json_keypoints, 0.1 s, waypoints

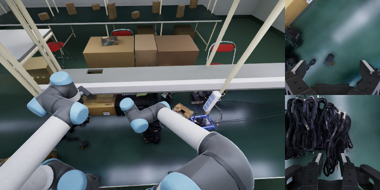R 317 -69 153, -1 -32 -95, -100 3 0, 27. L 336 288 317, 1 0 -100, -66 -75 -1, 85. Camera -96 -50 967, 66 -2 -75, -4 -100 0
{"right": {"points": [317.9, -30.9, 266.5, 340.1, -69.6, 152.6, 293.3, -68.0, 152.6]}, "left": {"points": [334.2, 287.8, 436.8, 300.8, 249.0, 316.2, 370.3, 327.7, 317.4]}}

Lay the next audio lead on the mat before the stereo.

{"right": {"points": [318.4, -16.6, 266.1, 327.3, -54.2, 152.0, 307.2, -53.5, 152.0]}, "left": {"points": [334.2, 287.8, 436.7, 300.8, 249.0, 316.2, 370.2, 327.7, 317.3]}}
